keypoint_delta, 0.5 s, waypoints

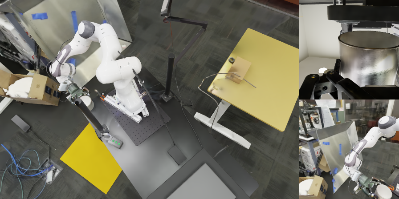R -472 1216 608, 69 2 -73, 73 0 69, 87. Camera 1280, -1 89 46, 100 1 0

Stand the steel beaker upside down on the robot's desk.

R509525486532494529473495477
